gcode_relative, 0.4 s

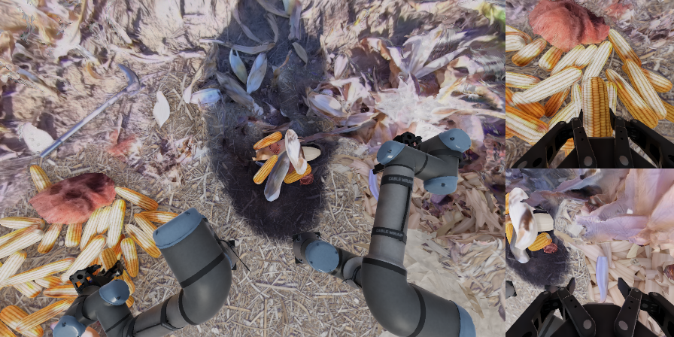R 317 -504 224, -14 13 -98, 0 -99 -14, 87. L 25 644 123, 35 13 -93, 35 -94 0, 52. Camera 214 93 1144, 17 -6 -98, -8 -100 4

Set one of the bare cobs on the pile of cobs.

T1 G91 G1 X0.0 Y0.0 Z0.0 A0.0 B0.0 C0.0 S87.5
T2 G91 G1 X0.0 Y-0.3 Z-15.7 A0.0 B0.0 C0.0 S12.1
